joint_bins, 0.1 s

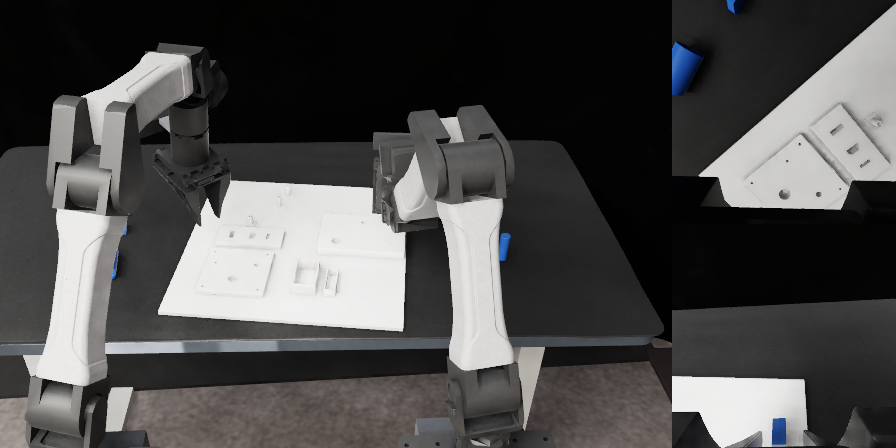R joints 9 119 59 39 13 5, 531 -205 34, 93 -9 -35, -10 -100 0, 35. L joints -17 126 120 -81 -6 -55, 391 116 117, 9 9 -99, 62 -78 -1, 32. Camera -542 -43 776, 81 -4 -59, -5 -100 0

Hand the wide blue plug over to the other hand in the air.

128 128 128 128 128 128 122 128 128 127 128 128 129 109
